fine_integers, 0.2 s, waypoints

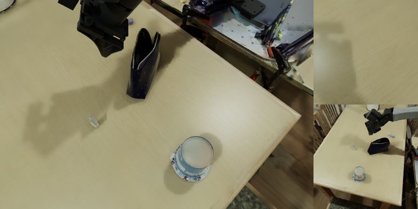R 519 -30 145, 52 -43 -74, -62 -79 3, 42. Camera 656 320 542, -28 -34 -90, -75 66 -2
51916,-3041,14459,25625,-8634,9786,4214

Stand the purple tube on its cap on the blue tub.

49645,-4761,16859,26790,-8668,9328,4134
